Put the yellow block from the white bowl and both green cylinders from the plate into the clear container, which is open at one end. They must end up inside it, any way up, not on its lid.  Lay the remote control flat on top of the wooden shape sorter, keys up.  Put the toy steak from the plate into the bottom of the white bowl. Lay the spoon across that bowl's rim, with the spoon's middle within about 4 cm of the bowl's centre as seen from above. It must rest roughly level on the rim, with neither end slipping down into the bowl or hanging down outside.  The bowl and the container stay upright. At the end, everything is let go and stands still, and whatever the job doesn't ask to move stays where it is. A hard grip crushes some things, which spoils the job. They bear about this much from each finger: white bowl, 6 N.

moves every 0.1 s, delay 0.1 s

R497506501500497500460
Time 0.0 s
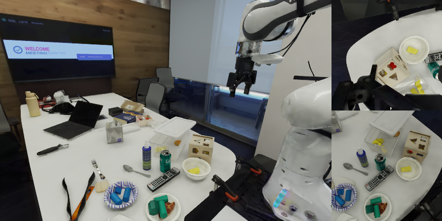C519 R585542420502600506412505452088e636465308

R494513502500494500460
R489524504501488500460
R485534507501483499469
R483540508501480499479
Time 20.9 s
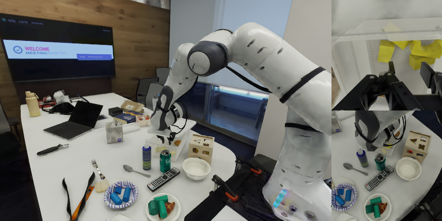C519 R508633477513596524409502541044e543494386

R507461452497500499500
R508471448497498498500
R509480443496496498500
R509485441496494498500
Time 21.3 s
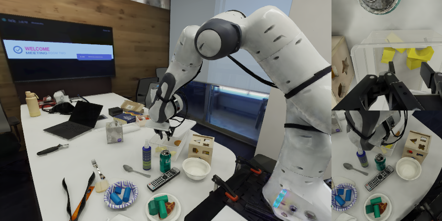C519 R506622466512597522408503539044e546483378

R508487442496494498500
R507490442496493499500
R506493442496492500500
R505495444496492501500
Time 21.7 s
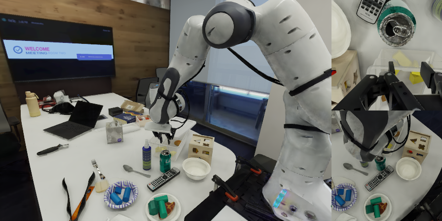C519 R506620451513597518406506532044e549476372

R505497445496491501500
R505498445497490501500
R504498447497490501500
R504500446497490502500
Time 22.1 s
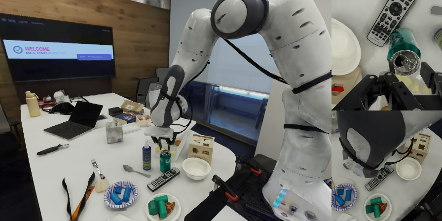C519 R505621435511598514403508524044e552472368

R504501446497489502500
R504502447497489502500
R505502448497489502500
R504503448497490502500
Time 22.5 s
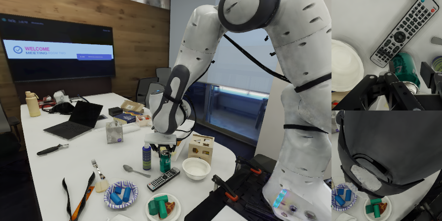C519 R505623420509599511401507514044e553469365

R504503449497490502500
R504504448497490502500
R504505448497490502500
R504505449497490503500
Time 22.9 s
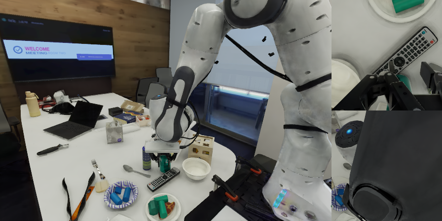C519 R505626408507599509400507506044e554468363

R504506450497490503500
R505507450497490503500
R505507451497491503500
R504508451497491503500
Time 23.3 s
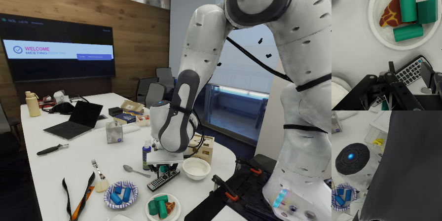C519 R504630391505600505400505494044e553468361

R504508454497492503500
R504508459497493503500
R504508466498494502500
R504508473498495502500
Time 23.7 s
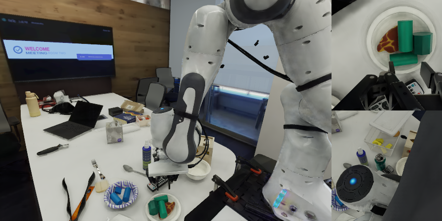C519 R504632380503600503401503487044e553469359

R504508478499496502500
R504507482499497502500
R504506484499497502500
R504505486
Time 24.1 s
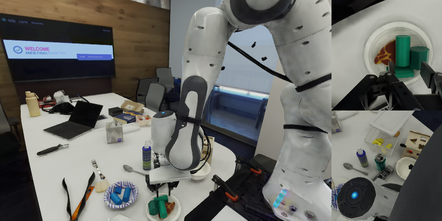C519 R504634374502600501402502482044e552470358

R504505487
R504505488500498501500
R504505488
R504504489500498501500
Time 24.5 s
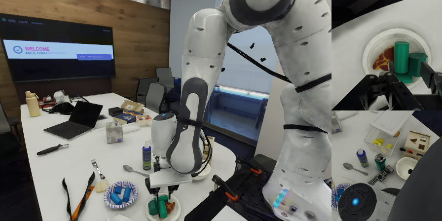C519 R504635371501600500402501480044e551470358

R504503491
R504502493
R504501495
R504501496
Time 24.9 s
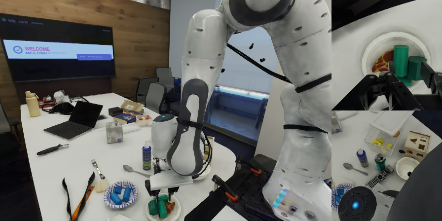C519 R504636370501600500402501479044e551471357

R504501496
R503501497
R501500498
hold
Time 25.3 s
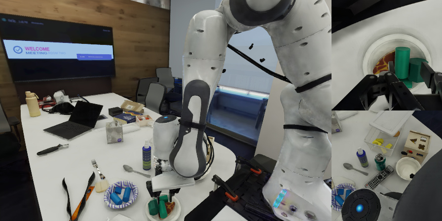C519 R505636369501600500402501478044e550471357

hold
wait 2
R499515500
R498530499
R498531499
